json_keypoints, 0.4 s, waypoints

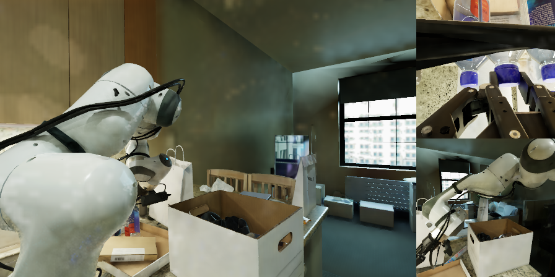R 507 576 197, 1 75 -66, -100 3 2, 30. Camera -101 -350 510, 81 59 0, 59 -81 -1
{"arm": {"points": [506.4, 485.6, 275.6, 532.2, 575.2, 196.1, 482.4, 576.5, 197.0]}}

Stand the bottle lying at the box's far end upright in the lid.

{"arm": {"points": [501.0, 494.6, 264.6, 510.7, 586.3, 187.2, 490.6, 586.2, 187.2]}}
